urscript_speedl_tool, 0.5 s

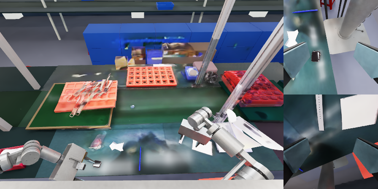R 279 762 348, 0 100 1, 87 0 -48, 82. L -270 755 185, 57 82 -10, -17 0 -99, 82. Base. Camera 876, 0 73 69, 100 0 0

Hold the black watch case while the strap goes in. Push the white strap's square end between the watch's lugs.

speedl(in_tool([0.000, 0.000, 0.000, 0.00, 0.00, 0.00]), a=5) # right
rq_move(0) # right
speedl(in_tool([0.000, 0.000, 0.000, 0.00, 0.00, 0.00]), a=5) # left
rq_move(0) # left
set_base([0.049, 0.000, 0.000])
